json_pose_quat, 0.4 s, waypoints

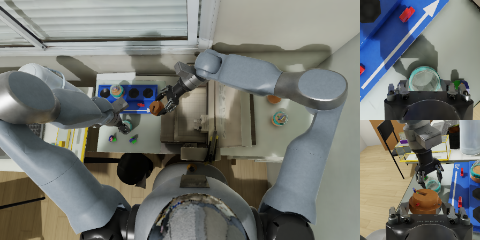R 385 150 162, -39 70 -60, 92 28 -27, 64. L 333 328 18, -1 0 -100, -75 -66 1, 64. Camera 145 9 1002, 22 5 -97, 1 -100 -5
{"right": {"position": [0.385, 0.150, 0.162], "rotation": [0.419, -0.578, -0.681, -0.160], "gripper": 0.064}, "left": {"position": [0.333, 0.328, 0.018], "rotation": [0.003, 0.912, -0.411, -0.002], "gripper": 0.064}}

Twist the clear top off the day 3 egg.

{"right": {"position": [0.385, 0.150, 0.163], "gripper": 0.023}, "left": {"position": [0.333, 0.328, 0.013], "rotation": [0.003, 0.911, -0.411, -0.002], "gripper": 0.022}}
